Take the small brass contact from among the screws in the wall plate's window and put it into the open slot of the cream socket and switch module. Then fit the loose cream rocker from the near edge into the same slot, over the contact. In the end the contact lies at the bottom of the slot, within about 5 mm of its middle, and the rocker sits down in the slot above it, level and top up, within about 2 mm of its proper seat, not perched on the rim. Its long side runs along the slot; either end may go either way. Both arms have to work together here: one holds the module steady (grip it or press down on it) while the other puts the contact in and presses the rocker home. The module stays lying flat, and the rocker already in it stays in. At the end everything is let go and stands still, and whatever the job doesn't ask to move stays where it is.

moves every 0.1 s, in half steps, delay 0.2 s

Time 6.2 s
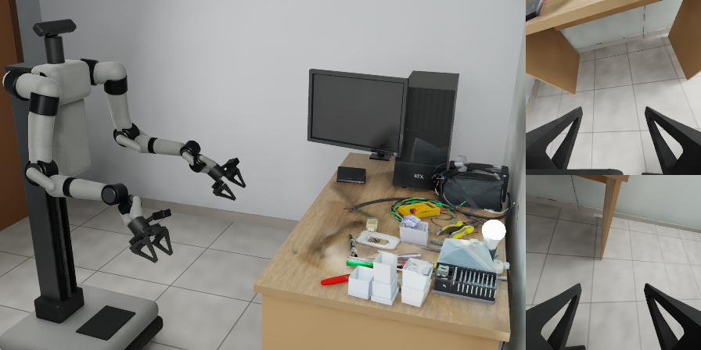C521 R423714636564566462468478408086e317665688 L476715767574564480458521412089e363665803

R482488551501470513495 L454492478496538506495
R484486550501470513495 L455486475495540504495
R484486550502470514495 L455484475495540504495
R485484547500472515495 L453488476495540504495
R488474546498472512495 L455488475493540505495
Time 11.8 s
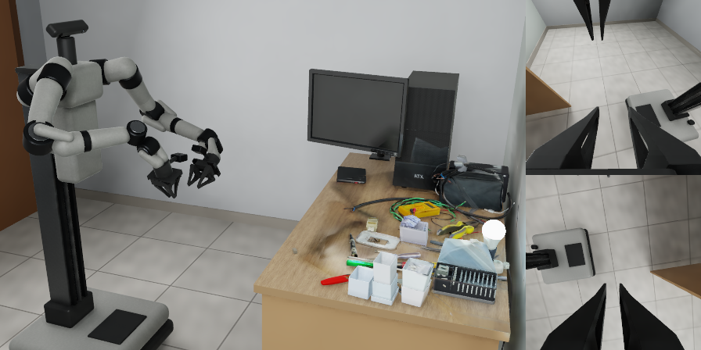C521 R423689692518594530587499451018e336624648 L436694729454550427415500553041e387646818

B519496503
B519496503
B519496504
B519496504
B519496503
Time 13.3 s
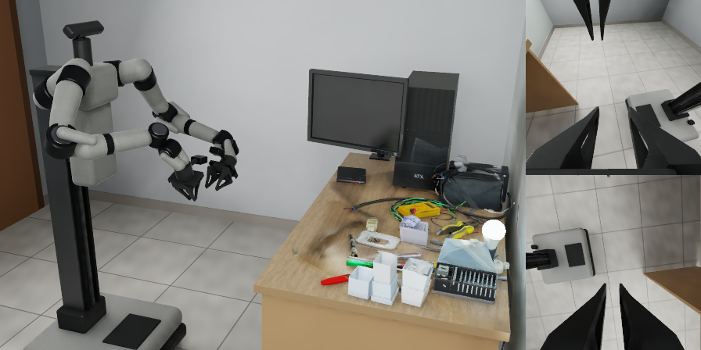C521 R441689686517594530588499453018e355624640 L452694723456550426414500551041e401646811

B519496504
B519496504
B519496503
B518496503
B518496503
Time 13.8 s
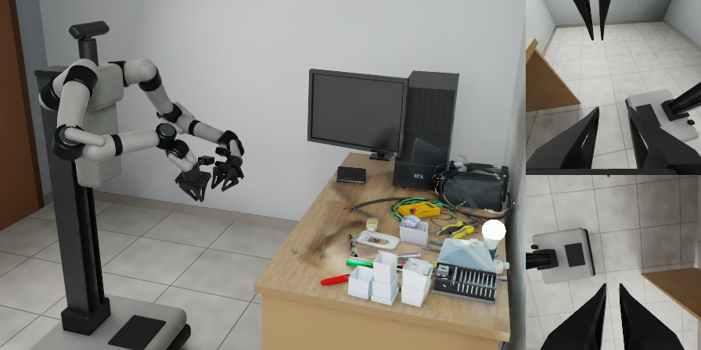C521 R447689684516594530589499454018e362624637 L458694721457550425413500550041e406646809

B518496503
B519496504
B519496504
B519496504
B519496503
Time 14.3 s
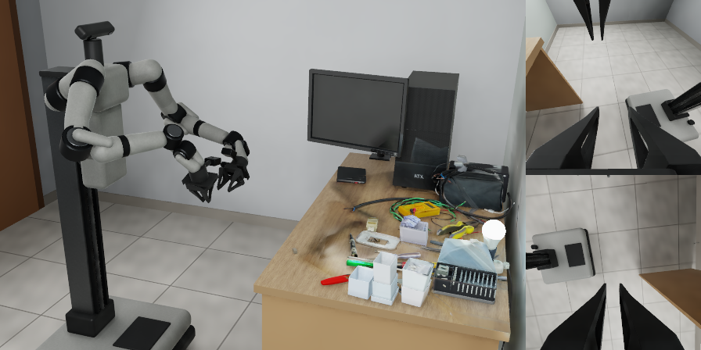C521 R453689682516594530589499455018e368624634 L463694720457550425413500549041e411646806

B519496503
B519496503
B519496503
B519496504
B519496504
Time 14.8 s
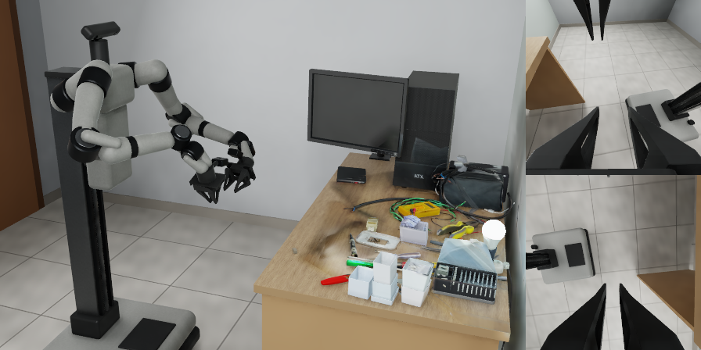C521 R459689681516594531590499456018e374624632 L469694718458550424413500548041e416646804

B519496504
B519496503
B519496503
B519496503
B519496503
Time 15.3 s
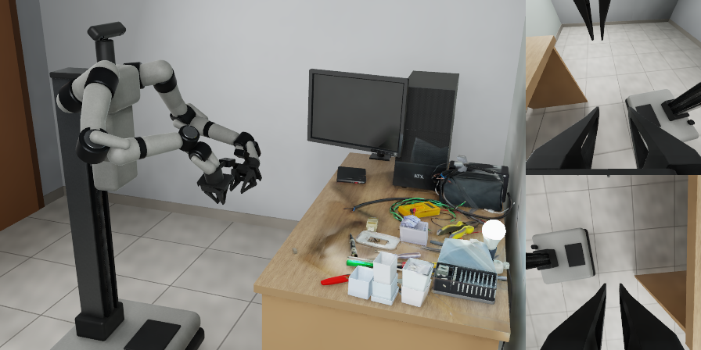C521 R465689679516594531590499457018e381624629 L475694716459550424412500548041e421646802

B519496504
B518496504
B518496504
B518496503
B519496503
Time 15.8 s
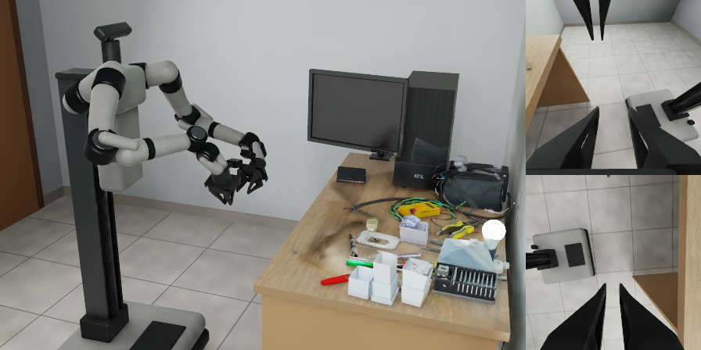C521 R471689677515594531591499458018e387624627 L480694715459550424412500547041e425646800

B519496503
B519496503
B519496503
B519496504
B519496504
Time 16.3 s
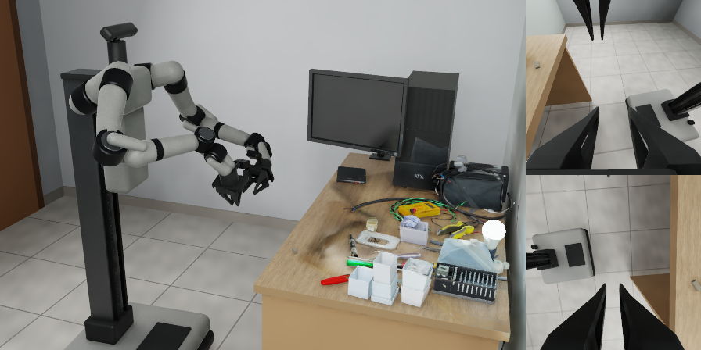C521 R477689675515594531591499458018e394624624 L486694713460550423411500546041e430646798

B519496504
B519496503
B519496503
B519496503
B519496503
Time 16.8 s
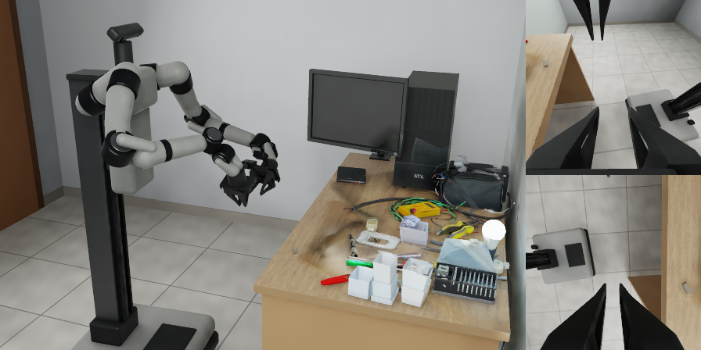C521 R483689674515594531591499459018e400624622 L492694711461550423411500545041e435646796

B518496504
B518496504
B518496504
B519496503
B519496503
